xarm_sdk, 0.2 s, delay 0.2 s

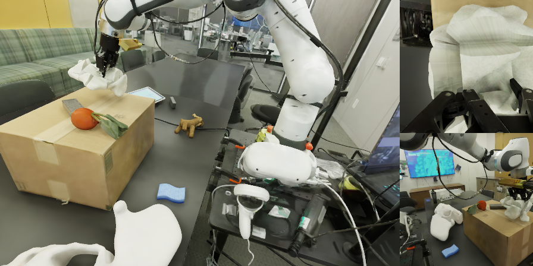R 792 -32 369, 22 8 -97, -16 99 4, 43. Camera 179 679 651, 18 -84 -52, -95 -29 14
arm.set_servo_cartesian([792.3, -32.4, 369.3, 177.5, 13.4, -171.2])
arm.set_gripper_position(415)

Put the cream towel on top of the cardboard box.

arm.set_servo_cartesian([818.7, -38.5, 323.4, 180.0, 14.0, -171.8])
arm.set_gripper_position(111)
